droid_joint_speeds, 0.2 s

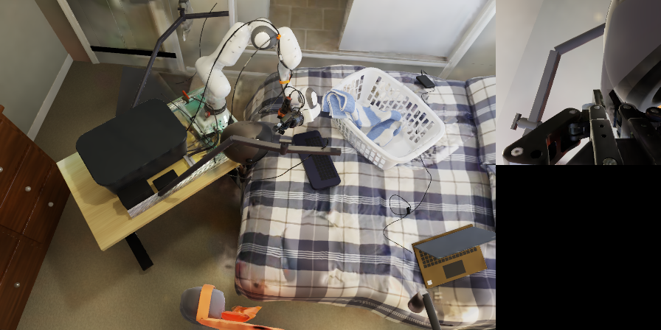R joints -5 40 -39 -122 -53 69 54, 408 92 327, 12 -92 38, 6 -37 -93, 6. Camera 1051 -536 1642, -38 27 -88, 58 81 0

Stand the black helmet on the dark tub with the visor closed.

[-0.01, -0.22, -0.15, -0.28, -0.04, -0.07, -0.01, 1.00]
